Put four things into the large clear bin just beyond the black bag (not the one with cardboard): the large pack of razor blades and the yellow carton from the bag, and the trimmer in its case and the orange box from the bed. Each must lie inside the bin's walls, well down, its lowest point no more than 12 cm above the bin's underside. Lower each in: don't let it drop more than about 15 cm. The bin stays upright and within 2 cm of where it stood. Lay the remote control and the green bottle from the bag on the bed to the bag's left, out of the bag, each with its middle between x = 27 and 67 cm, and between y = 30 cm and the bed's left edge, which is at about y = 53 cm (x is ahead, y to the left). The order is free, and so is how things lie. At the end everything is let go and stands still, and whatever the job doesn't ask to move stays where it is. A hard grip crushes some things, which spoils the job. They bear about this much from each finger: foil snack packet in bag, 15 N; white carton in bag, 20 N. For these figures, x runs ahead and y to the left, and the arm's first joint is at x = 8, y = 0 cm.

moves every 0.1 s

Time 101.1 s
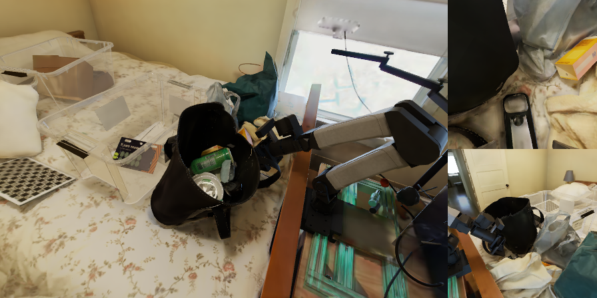C539 R544643408449571549562490578072

R503521494496499495500
R503520495496499495500
R503517494496499495500
R503515494496499495500
R503512494497499496500
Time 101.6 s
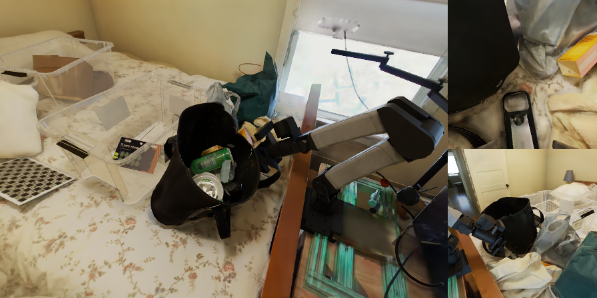C539 R544646408450572548562490578072

R503512494497499496500
R503512494497499496500
R502511495497499496500
R502510495497499497500
R501506497
R501503499
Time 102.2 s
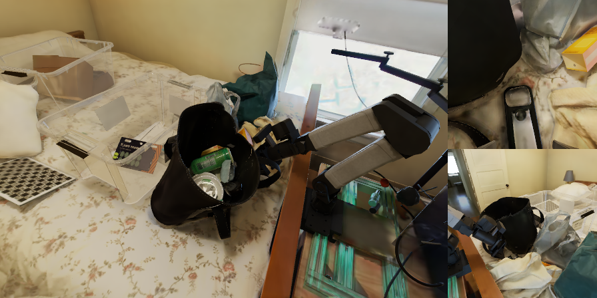C539 R545648406452575546561491579072

hold
hold
hold
R499509501501499500500
R497517503501498501500
R499524502
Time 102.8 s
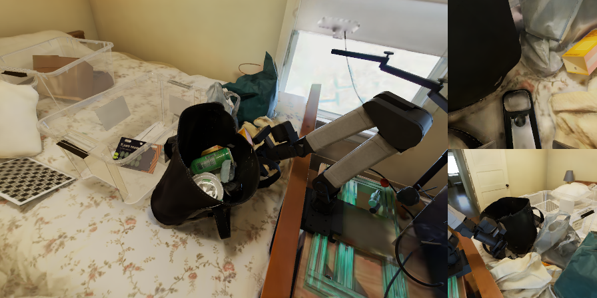C539 R544651408451573547561490579072

R501525500
R500520501499498500500
R500512500
R500510500
R500509502
